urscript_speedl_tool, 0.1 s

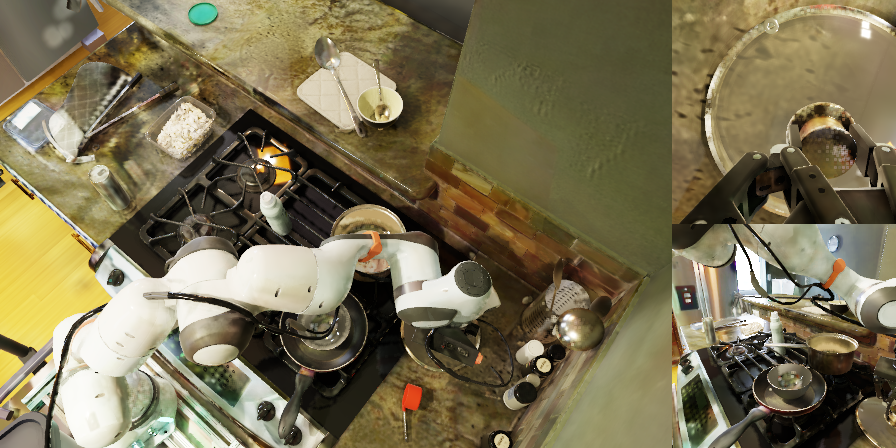R 233 1248 345, 0 100 0, -90 0 43, 40. Camera 1297, -1 89 45, 100 1 0

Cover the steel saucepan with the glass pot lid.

speedl(in_tool([0.018, -0.049, -0.113, -0.02, 0.02, 0.00]), a=5)
rq_move(255)
